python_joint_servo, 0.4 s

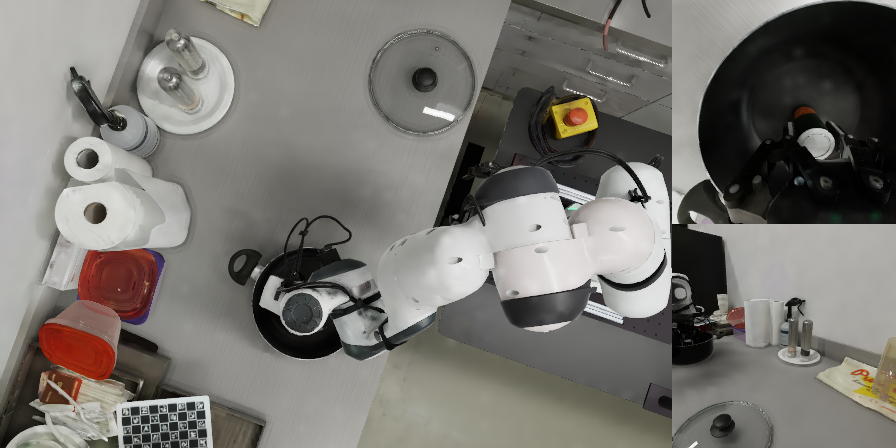R joints 20 33 11 -122 -15 154 -1, 480 300 66, 0 -1 -100, -71 71 0, 42. Camera 461 186 1487, 1 -4 -100, -94 -34 0
arm.servo_j([0.352, 0.569, 0.186, -2.132, -0.255, 2.686, -0.011])
arm.gripper.move(0.042)

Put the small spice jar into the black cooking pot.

arm.servo_j([0.345, 0.573, 0.191, -2.135, -0.250, 2.694, -0.019])
arm.gripper.move(0.066)
